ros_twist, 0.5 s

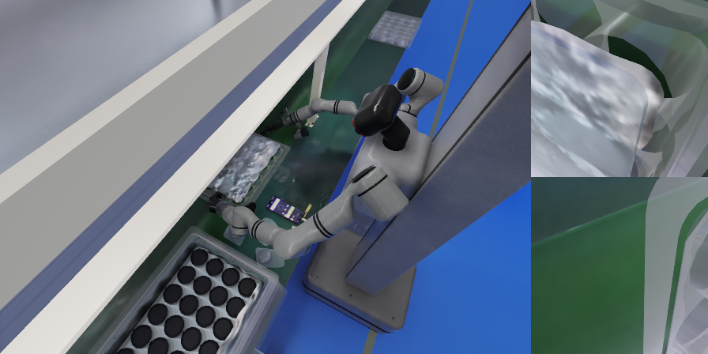R 551 -198 30, 72 34 -60, 5 84 54, 0. L 541 246 29, 72 -34 -61, -8 83 -55, 0. Camera 49 651 1006, 29 -51 -81, -87 -50 0

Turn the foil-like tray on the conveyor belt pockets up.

right_twist: {linear: {x: -0.117, y: 0.000, z: 0.085}, angular: {x: 0.18, y: 0.02, z: 0.31}}
right_gripper: {position: 0.000}
left_twist: {linear: {x: -0.112, y: 0.003, z: 0.087}, angular: {x: 0.01, y: 0.05, z: -0.40}}
left_gripper: {position: 0.000}
